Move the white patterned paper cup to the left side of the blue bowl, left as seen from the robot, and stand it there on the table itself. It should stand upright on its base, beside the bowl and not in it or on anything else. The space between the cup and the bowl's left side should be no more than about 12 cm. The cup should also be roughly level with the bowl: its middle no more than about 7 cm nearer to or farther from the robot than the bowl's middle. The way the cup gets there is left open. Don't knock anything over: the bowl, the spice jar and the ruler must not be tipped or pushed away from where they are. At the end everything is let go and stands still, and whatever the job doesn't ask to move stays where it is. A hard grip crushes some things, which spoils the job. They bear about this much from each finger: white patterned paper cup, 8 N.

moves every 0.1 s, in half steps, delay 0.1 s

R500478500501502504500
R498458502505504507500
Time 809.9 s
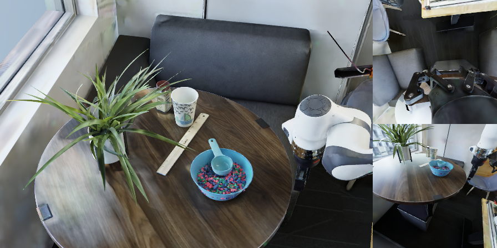C542 R589743456514597518463522410088e684643396

R485414506509510518500
R474376510514516527500
R450358518519522535500
R433356524522526538500
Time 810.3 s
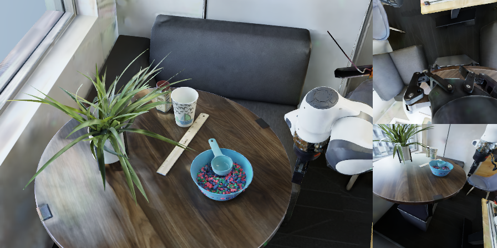C542 R585734458507597522458523412088e687643394

R425384529521524536500
R418414533519522531500
R415436539518520529500
R434460536515516521500
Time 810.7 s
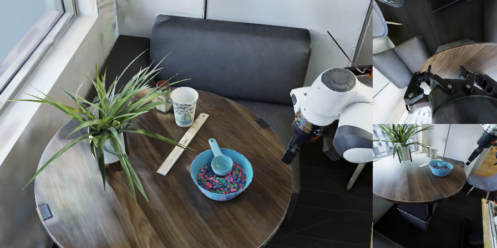C542 R575717460492595530444521420088e690644391

R427468539513516518500
R418472542515516519500
R408468546517516521500
R421474538514514516500
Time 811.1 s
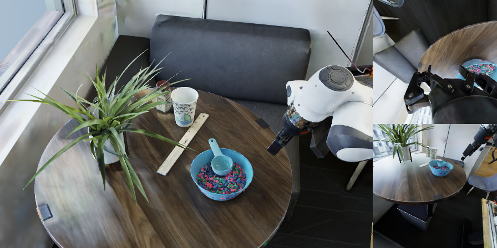C542 R565712464484592537436519425088e686643392

R417476539513514518500
R412476543513514520500
R403476547515514523500
R419480540513512518500
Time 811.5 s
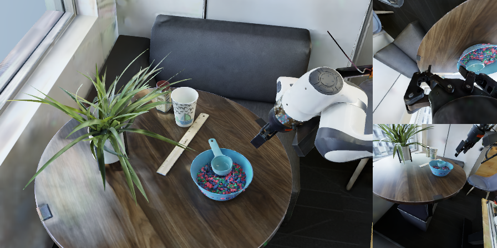C542 R554709468478587543430516431088e679643394

R414482541513512518500
R410480542513514520500
R400476545515514523500
R417480539511512518500
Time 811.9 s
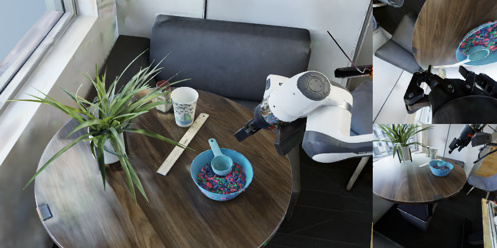C542 R543708473473582550424513436088e672642398

R413482541511512518500
R408480542513514520500
R397476546514514525500
R413480539511510520500
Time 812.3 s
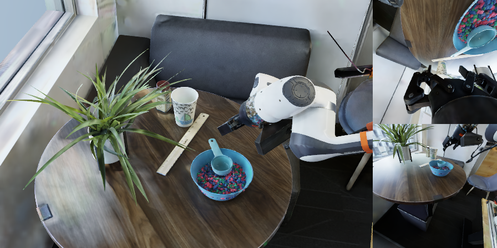C542 R533706477469577556419510442088e664643402

R412486543509510520500
R416488545509510518500
R418490544509510518500
R423492540509508518500
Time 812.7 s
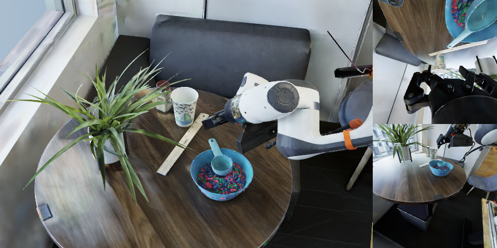C542 R522705482466571562416506447088e657644408

R434492534508506515500
R446496532506504511500
R455496527505502509500
R462498524503502507500
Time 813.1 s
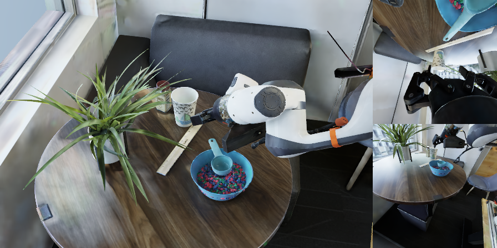C542 R515705486464567565414502450088e651646412

R466498521503500507500
R470498522503500505500
R473498520503500505500
R472498522505500505500
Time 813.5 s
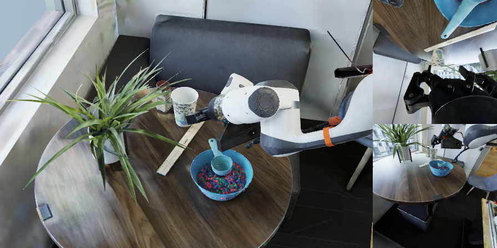C542 R512706489464567565413501450088e648648414

R476496521505500505500
R479496515503500505500
R484494512
R486490510
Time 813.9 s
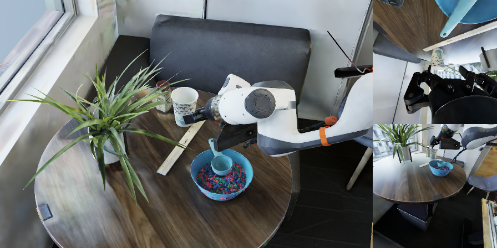C542 R510707490464566566413501451088e646649416

R488490510
R489490508
R491494509
R493496507
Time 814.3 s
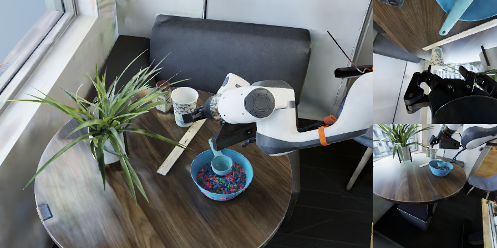C542 R509706490463565566413501451088e646649416

R495500505
hold
hold
hold
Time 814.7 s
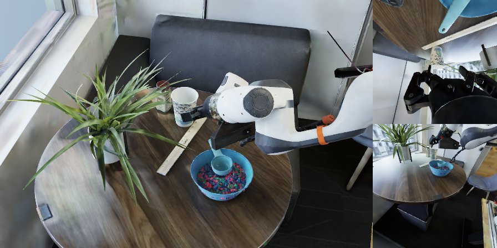C542 R508706491462565566413500450088e645649417

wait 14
R501500516
R501502535
R494512562
R487522583
R480524574
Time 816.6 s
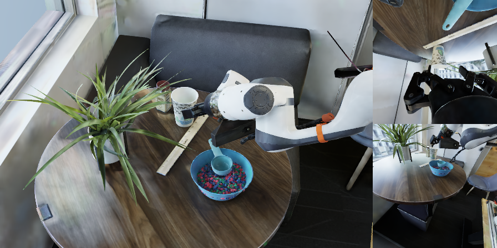C542 R510706496463564567412500452088e645650418

R468538572
R459546566
R461542553
R460542550
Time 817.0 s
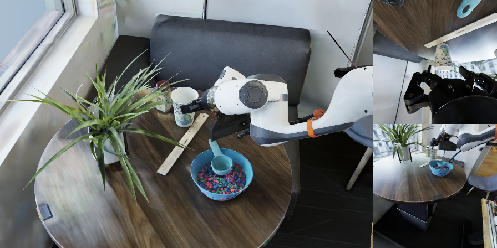C542 R508712505463565567412499452088e641653423

R462536547
R465530543
R470524536
R475520532
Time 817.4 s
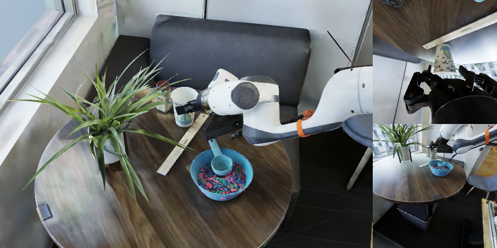C542 R504717511463565566412499452088e636656427

R478516527
R480514525
R482512522
R485512520
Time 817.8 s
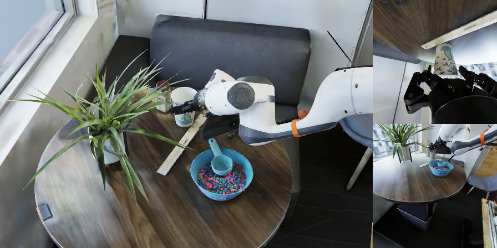C542 R502720514463565566412499452088e634659429

R485512520
R486514522
R487512520
R487508516
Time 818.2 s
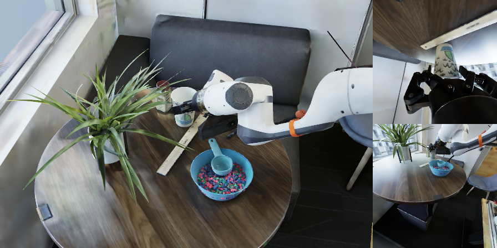C542 R502721516463565566412499452088e633660430

R488506512
R490502511
R491502509
R493502509
